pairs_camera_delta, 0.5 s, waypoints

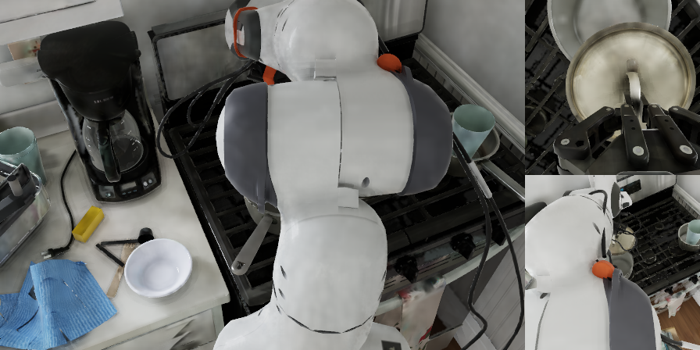R 67 -127 1101, -1 65 76, -91 -33 26, 13. Camera 969, -1 -66 -76

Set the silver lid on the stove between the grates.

position x=+30 y=-64 z=+76 rotation rx=-0.3 ry=-10.7 rz=-14.3 grip=-13
